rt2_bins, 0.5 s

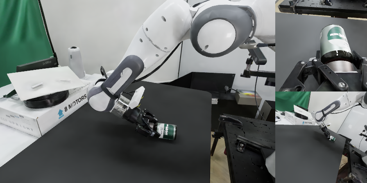R 444 -74 34, -86 -10 -49, -12 99 0, 64. Camera 351 478 508, 29 -84 -46, -94 -33 0

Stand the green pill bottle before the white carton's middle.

0 129 139 163 132 97 131 180
